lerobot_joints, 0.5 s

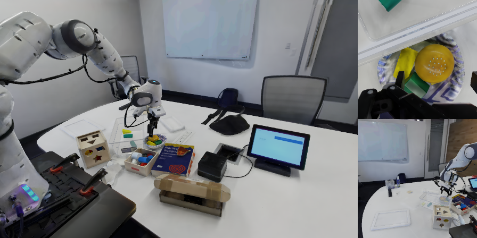R joints 12 57 -13 -94 40 147 39, 656 13 86, 3 18 -98, 94 34 9, 88. Camera -60 -638 660, 75 48 -45, 52 -85 -4
{"j1.pos": 11.6, "j2.pos": 57.0, "j3.pos": -13.3, "j4.pos": -93.9, "j5.pos": 39.6, "j6.pos": 146.9, "j7.pos": 38.6, "grip.pos": 100}

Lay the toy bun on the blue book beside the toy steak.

{"j1.pos": 10.7, "j2.pos": 61.7, "j3.pos": -12.2, "j4.pos": -89.5, "j5.pos": 40.4, "j6.pos": 146.7, "j7.pos": 38.5, "grip.pos": 100}
